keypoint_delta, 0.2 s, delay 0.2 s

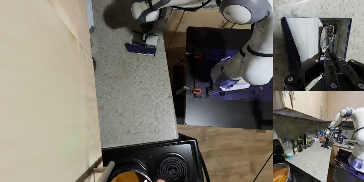R 38 1000 427, -10 88 -46, -17 -47 -87, 8. Camera 1036, 0 99 15, 100 0 0

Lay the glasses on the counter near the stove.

R507446521500496490503503504
